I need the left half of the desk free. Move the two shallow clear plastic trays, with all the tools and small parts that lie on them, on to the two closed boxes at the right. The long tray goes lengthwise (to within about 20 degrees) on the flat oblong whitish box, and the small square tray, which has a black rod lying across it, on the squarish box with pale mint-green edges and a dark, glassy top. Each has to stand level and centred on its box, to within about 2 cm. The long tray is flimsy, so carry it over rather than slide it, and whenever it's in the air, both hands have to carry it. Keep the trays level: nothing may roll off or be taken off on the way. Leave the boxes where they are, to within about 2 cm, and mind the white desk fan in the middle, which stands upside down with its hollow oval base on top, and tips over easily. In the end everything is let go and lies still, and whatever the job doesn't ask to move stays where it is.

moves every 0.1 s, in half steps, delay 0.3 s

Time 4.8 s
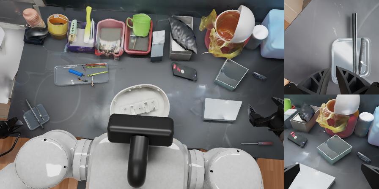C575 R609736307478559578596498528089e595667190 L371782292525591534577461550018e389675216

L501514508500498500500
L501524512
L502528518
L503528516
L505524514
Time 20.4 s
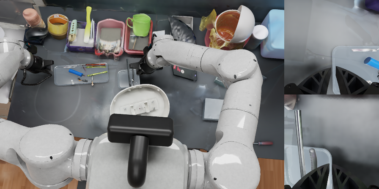C575 R496782349461592497592539510004e572674313 L396782353522597513597476510017e382673279

R552424516502512500497
R561428511500514500497
R576442502500518500497
R586452495500520500497
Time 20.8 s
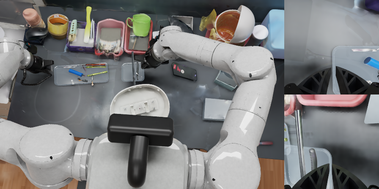C575 R503768353461592500592539504004e580666311 L396782353522597513597476510017e382673279

R601470481500524500497
R612482474500526500497e594496422
R622498466498528500497e591506410
R617506464500530502497
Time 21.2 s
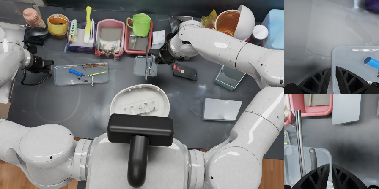C575 R520757353461592506592539490004e595660301 L396782353522597513597476510017e382673279

R619518460500530500497
R619522458498530500497
R617528462498532500497
R615532462500532500497
